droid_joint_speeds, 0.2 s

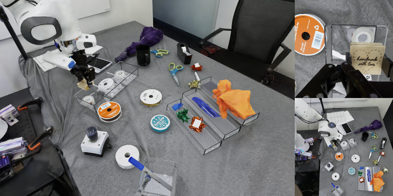R joints 11 1 -13 -157 0 158 -26, 400 -18 114, 1 0 -100, -37 93 0, 52. Camera 257 -722 612, 40 62 -67, 81 -58 -5

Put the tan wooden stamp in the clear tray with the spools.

[-0.01, 0.28, 0.04, 0.01, 0.22, 0.26, -0.17, 0.86]
